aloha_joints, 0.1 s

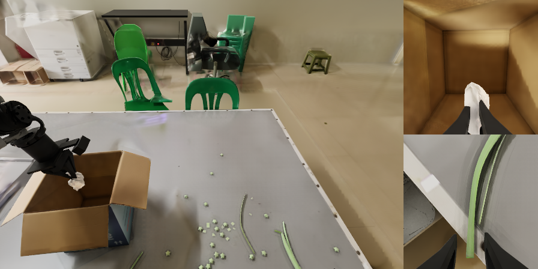R joints 20 -95 33 131 -55 -24 -3, 282 -307 12, 26 33 -91, 79 -62 1, 29. L joints 91 81 -96 -101 18 25 76, 526 423 246, 5 -26 -96, -99 -13 -1, 8. Torso joints -555. Base. Camera 157 57 693, 78 0 -63, 0 -100 1
[1.587, 1.411, -1.675, -1.765, 0.319, 0.436, 1.325, 0.09, 0.350, -1.655, 0.577, 2.282, -0.955, -0.424, -0.049, 0.32, -0.555, 0.000, 0.000, 0.000]

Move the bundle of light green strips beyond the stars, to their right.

[1.507, 1.399, -1.621, -1.765, 0.276, 0.446, 1.316, 0.05, 0.350, -1.650, 0.572, 2.281, -0.957, -0.433, -0.043, 0.26, -0.555, 0.000, 0.000, 0.000]
